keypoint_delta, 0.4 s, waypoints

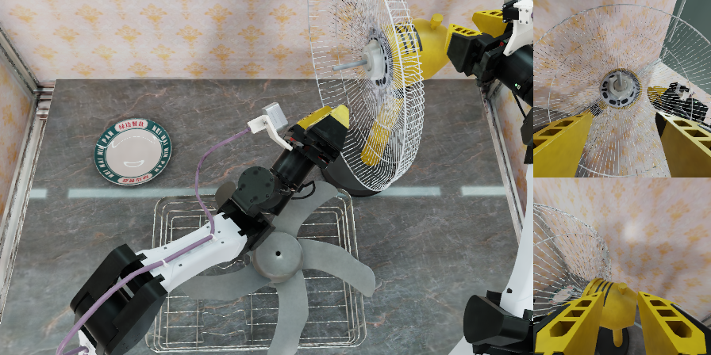R 293 535 512, -48 16 86, 87 0 49, 40. L 115 675 454, 59 -37 72, 16 -82 -55, 78. Camera 1029, 1 90 44, 100 -1 0

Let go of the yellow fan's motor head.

R500506503498503499506505502 L501502501502499499500507503
